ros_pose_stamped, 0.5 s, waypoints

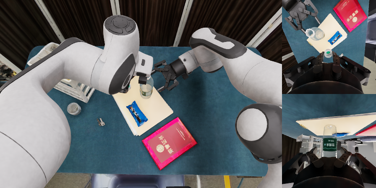R 580 -98 111, -38 86 -35, -91 -41 -2, 85. L 515 25 235, 0 4 -100, -98 19 0, 30. Camera 237 -28 856, 35 -1 -93, -2 -100 0
right_pose: {position: {x: 0.5799, y: -0.0976, z: 0.1113}, orientation: {x: -0.694, y: 0.440, z: 0.475, w: 0.315}}
right_gripper: {position: 0.0850}
left_pose: {position: {x: 0.5148, y: 0.0253, z: 0.2349}, orientation: {x: -0.638, y: 0.770, z: 0.014, w: 0.015}}
left_gripper: {position: 0.0296}

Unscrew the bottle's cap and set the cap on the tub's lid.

right_pose: {position: {x: 0.6026, y: -0.1495, z: 0.1299}, orientation: {x: -0.690, y: 0.441, z: 0.483, w: 0.309}}
right_gripper: {position: 0.0848}
left_pose: {position: {x: 0.4673, y: 0.0877, z: 0.2145}, orientation: {x: -0.506, y: 0.862, z: 0.010, w: 0.042}}
left_gripper: {position: 0.0002}
